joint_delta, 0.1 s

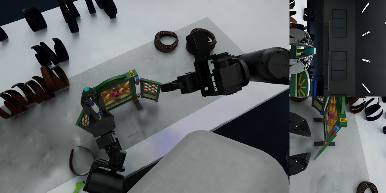R joints -45 -82 44 -141 -144 24 -59, 380 -179 288, 47 27 -84, 2 -96 -29, 38. L joints 6 22 -37 -118 3 -2 43, 480 92 303, 98 1 20, 1 -100 0, 16. Camera 165 21 872, 34 -17 -93, -44 -90 0

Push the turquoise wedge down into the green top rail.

R500500500500500500500501 L500500500505500495499484
